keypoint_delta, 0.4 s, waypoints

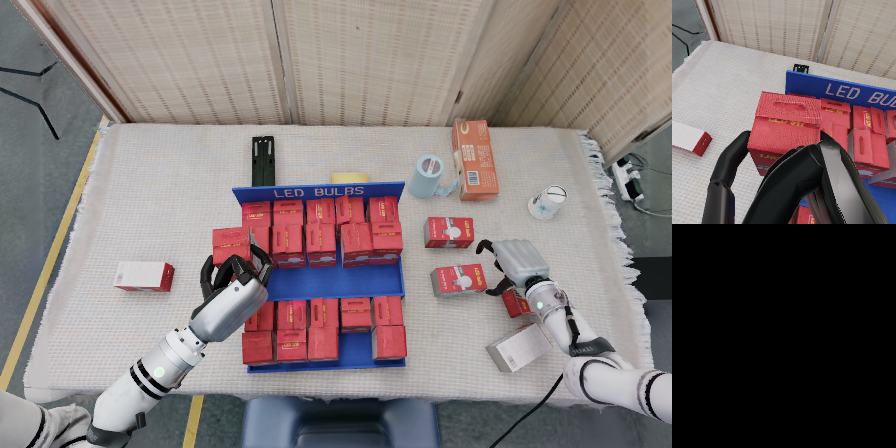R 330 786 223, -57 82 -5, -9 0 100, 82, tips -38 81 130, -47 150 136, -41 83 78, -53 81 63, -67 76 50. L -168 559 187, -20 60 78, 96 -3 27, 57, tips 31 84 127, 50 131 142, 41 79 82, 51 81 63, 66 81 50. Camera 872, 0 92 40, 100 0 0

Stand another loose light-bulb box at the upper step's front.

R500500500501500494500500506t500500500i500500500 L509509489488497497524492514t500500500
